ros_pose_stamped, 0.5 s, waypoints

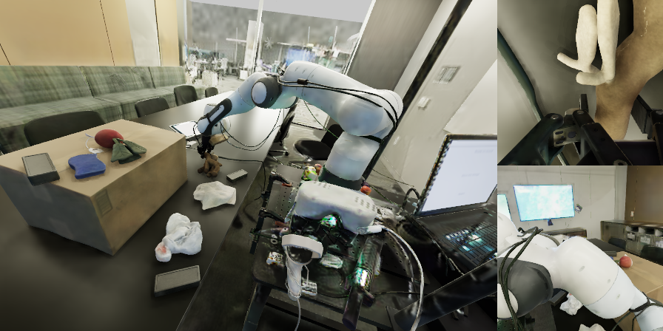R 681 -355 36, 13 -4 -99, 31 95 0, 47. Camera 195 564 627, 17 -84 -52, -95 -29 15
pose: {position: {x: 0.6809, y: -0.3553, z: 0.0358}, orientation: {x: 0.154, y: 0.986, z: -0.009, w: 0.067}}
gripper: {position: 0.0472}

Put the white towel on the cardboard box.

pose: {position: {x: 0.6810, y: -0.3553, z: 0.0377}, orientation: {x: 0.154, y: 0.986, z: -0.009, w: 0.067}}
gripper: {position: 0.0757}
